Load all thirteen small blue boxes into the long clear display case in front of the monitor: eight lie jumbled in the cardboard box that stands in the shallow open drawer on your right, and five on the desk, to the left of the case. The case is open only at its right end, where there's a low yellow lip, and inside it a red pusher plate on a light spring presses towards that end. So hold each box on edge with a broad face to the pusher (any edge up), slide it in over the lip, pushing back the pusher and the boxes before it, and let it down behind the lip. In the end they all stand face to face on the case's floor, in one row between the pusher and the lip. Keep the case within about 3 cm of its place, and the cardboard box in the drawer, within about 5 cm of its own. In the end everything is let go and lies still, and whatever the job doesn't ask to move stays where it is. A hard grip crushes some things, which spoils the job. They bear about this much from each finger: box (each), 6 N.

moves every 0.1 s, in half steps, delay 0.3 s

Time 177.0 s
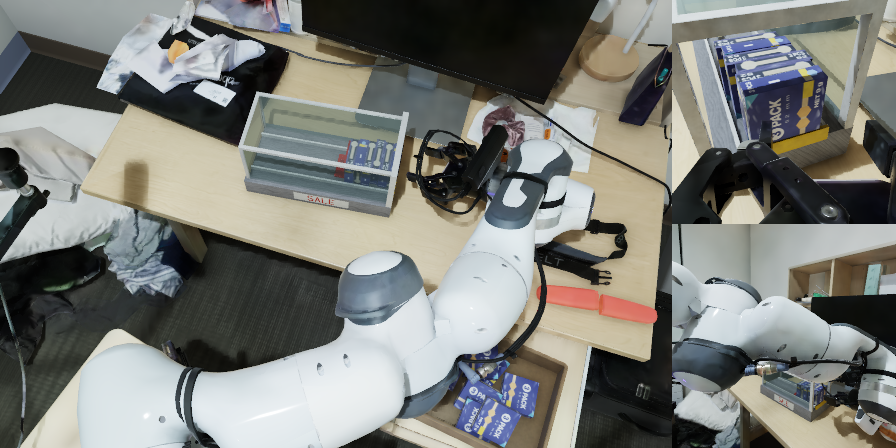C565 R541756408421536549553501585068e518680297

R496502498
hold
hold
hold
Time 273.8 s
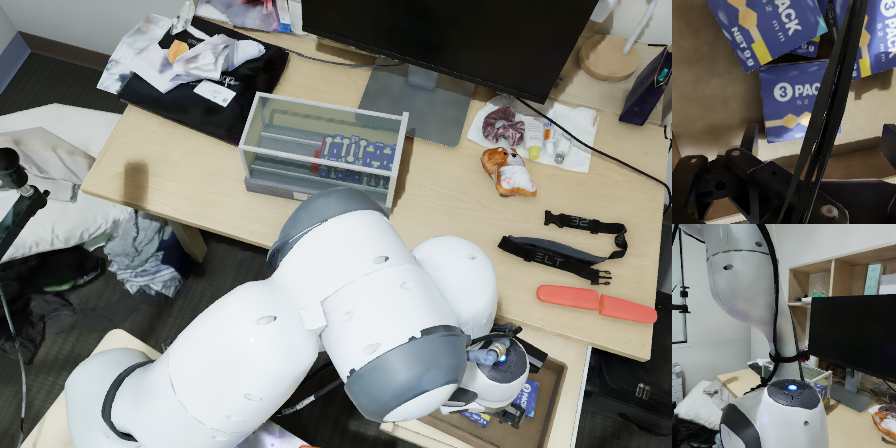C565 R568784290514599497582487445088e507624291

hold
R502504498
R502504500
R504504500
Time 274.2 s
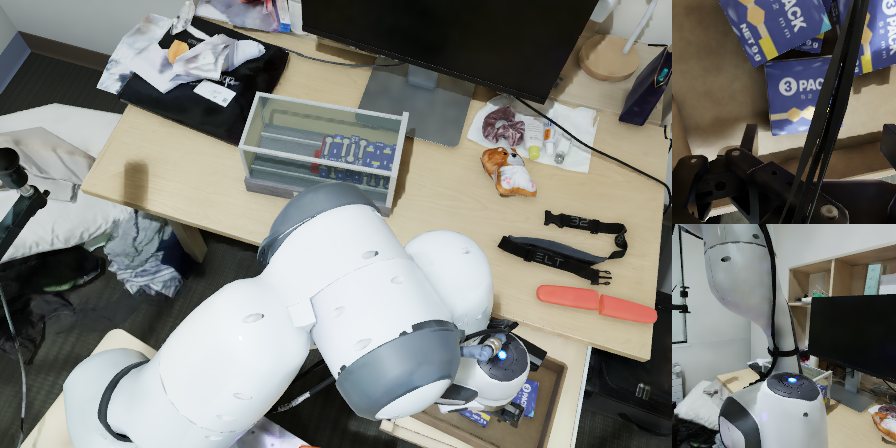C565 R567782290513599497583487445088e506622291

R504504500
R504504500
R504504500
R504504500
R504504500
R510504525492494501500
R514502547484486505500
R519502560471478508500
R518506566463472509500
R519510554459468509500
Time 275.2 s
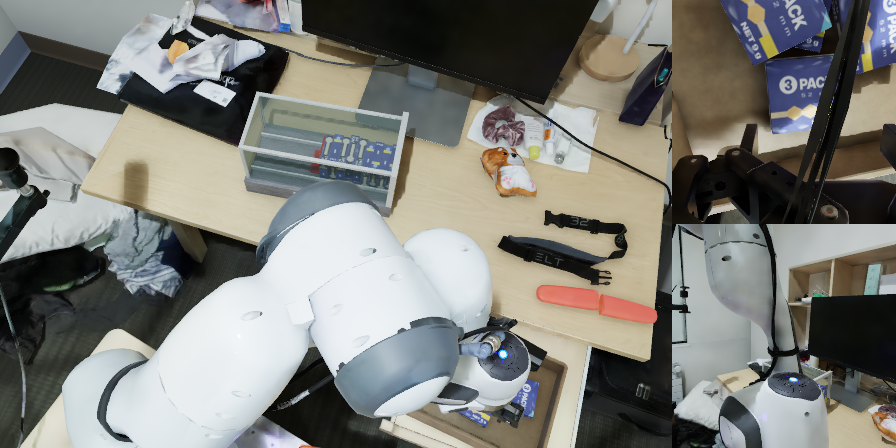C565 R567781291511599495584488447088e503622296

R523512540455468508500
R526514528455468510500
R530512527453466510500
R531512531461470507500
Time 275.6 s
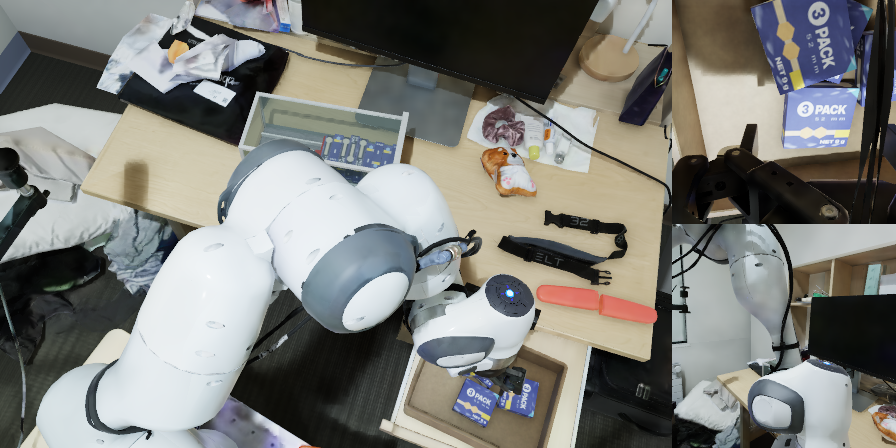C565 R567780301507598481591486460088e494625310

R531512533469476505500
R527512530476482504500
R526510524482486502500
R523510518486488501500
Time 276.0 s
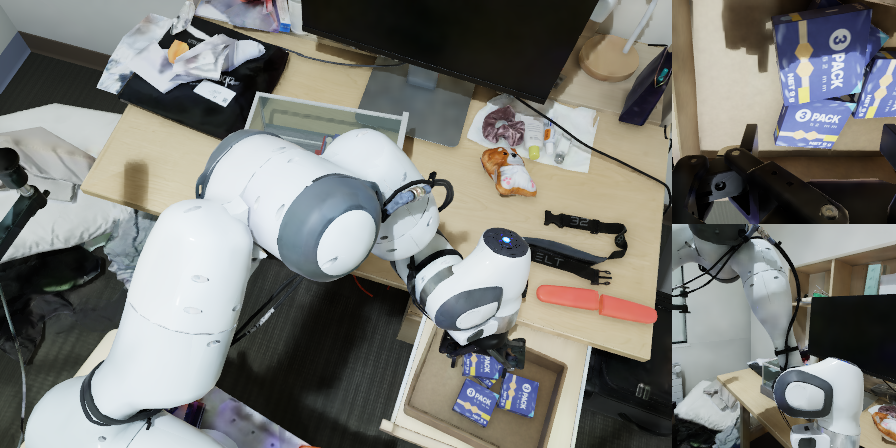C565 R569780306506592461597485479088e487633321

R519508518490492501500
R516508519494494499500
R514508523494494499500
R512506523496496500500
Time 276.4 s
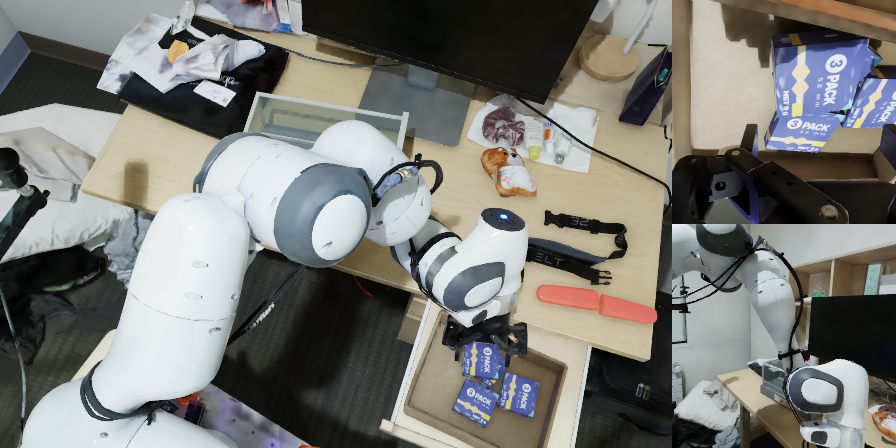C565 R570780309506589455598485484088e485638325

R509508517e504514504
R507508513
R505508508
R503510508
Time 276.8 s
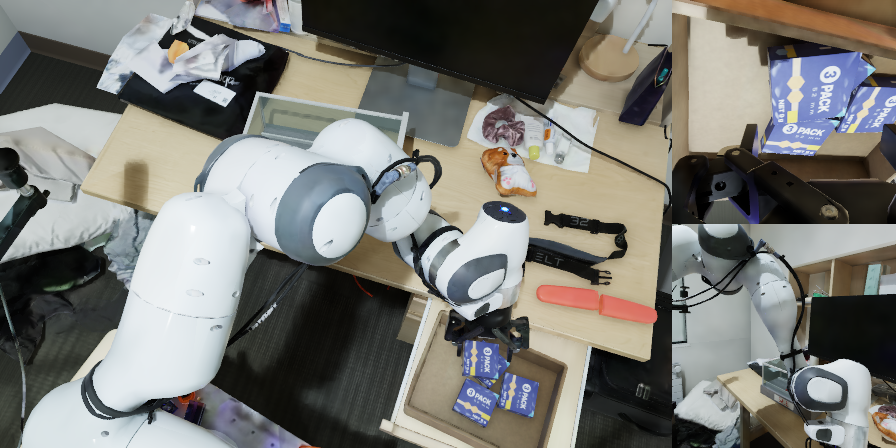C565 R572780312506589454598485485088e485639325

R503510508
R503510508
R503510506
R501510506
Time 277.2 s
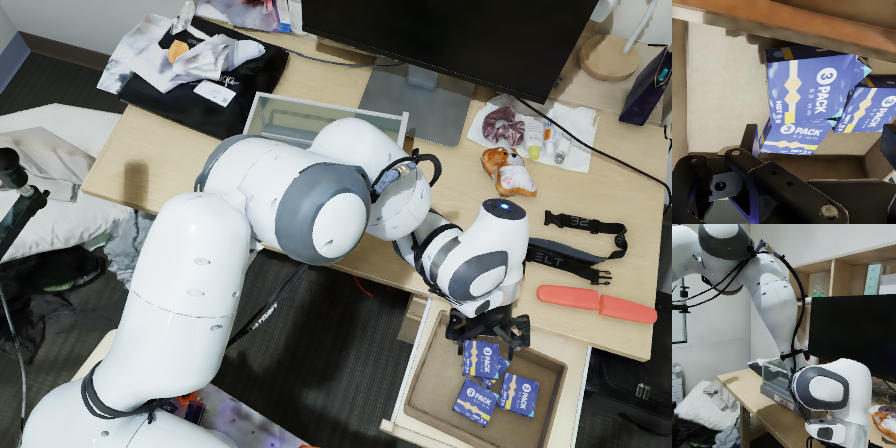C565 R572780312507588453598485486088e485640326

R500508504
R500504502
hold
hold
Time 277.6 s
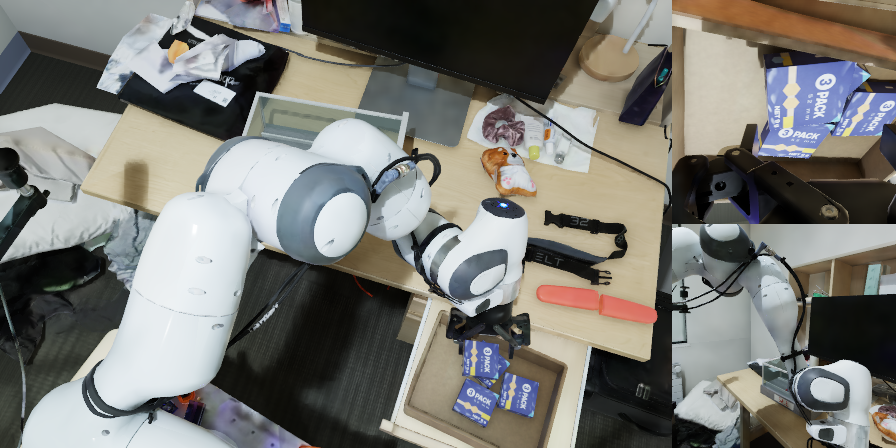C565 R573781312507588453598485487088e485641326

hold
hold
hold
R496498502
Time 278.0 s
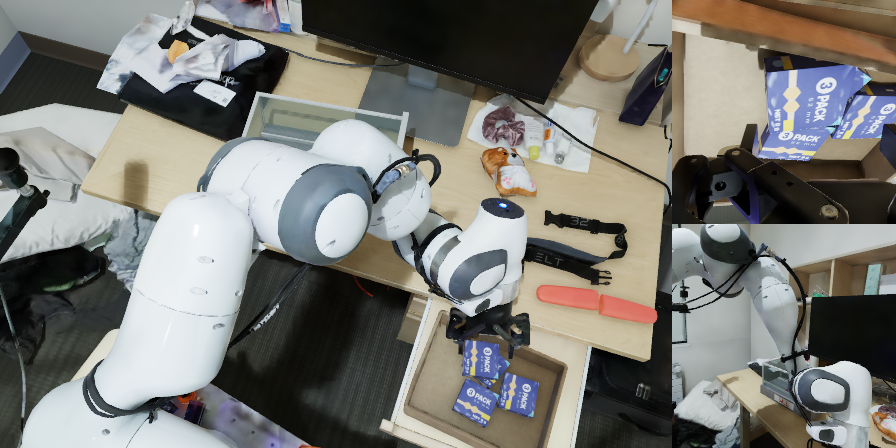C565 R573781312507588453598485487088e486641326

R496498502
R498496502
R498496502
R498496502
R498512498
R501524494504500500500
R501534492
R505536490
R509536491
R512536495
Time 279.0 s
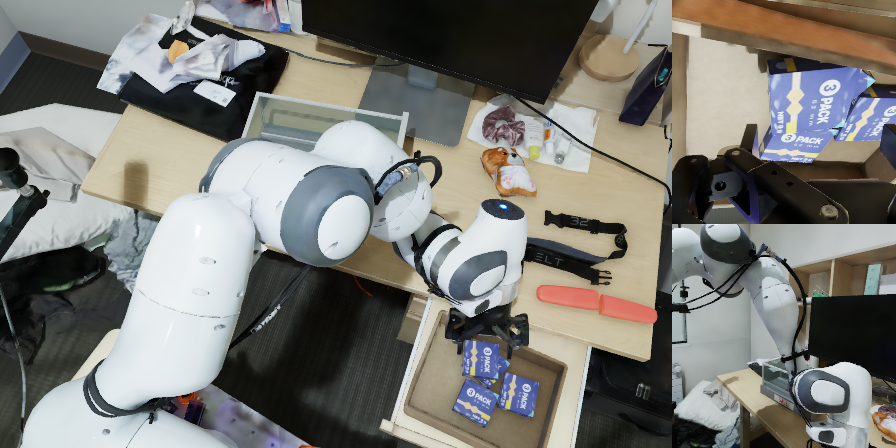C565 R572783312506588453598486486088e487642326

R514536497502496496500
R514536497502496496500
R514532497
R514530497
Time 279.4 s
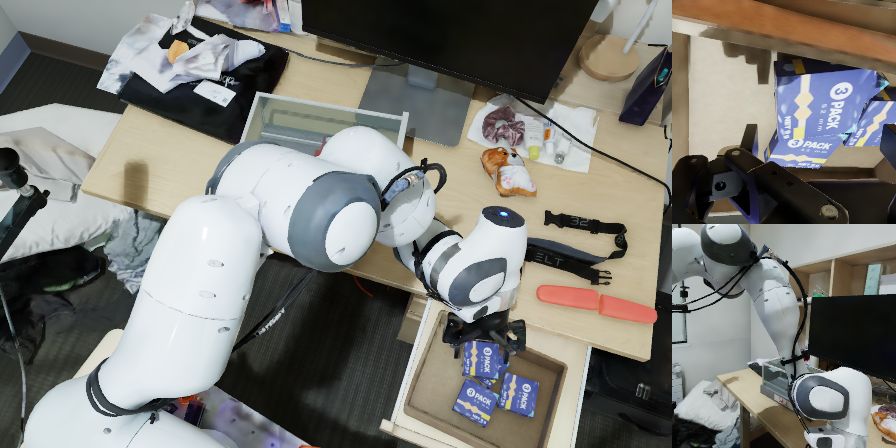C565 R571785311505588454598487485088e488642325

R514530497
R514526499
R514522499
R514520501
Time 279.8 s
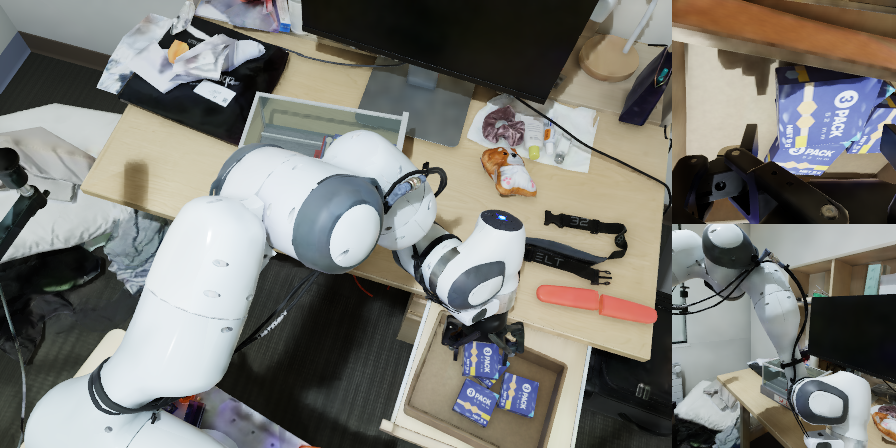C565 R571788310505588454598487486088e489644325

R514518501
R510516501
R506512501
R504506500
